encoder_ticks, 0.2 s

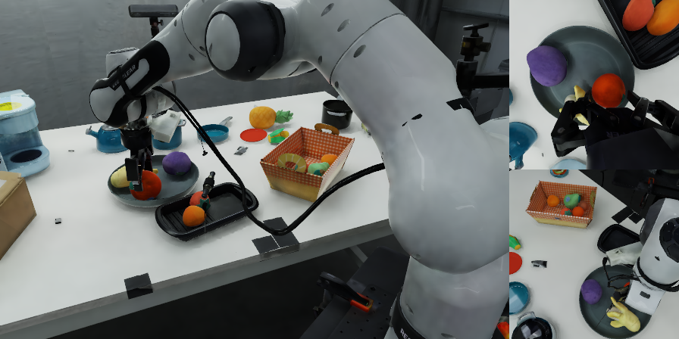R joints -10 57 7 -69 -7 127 -39, 754 -65 54, 0 1 -100, -62 79 0, 88. Camera -34 416 602, 56 -66 -50, -77 -64 0
1938,2698,2127,1264,1972,3489,1600,88

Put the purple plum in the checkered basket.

1969,2590,2078,1171,1919,3521,1648,88
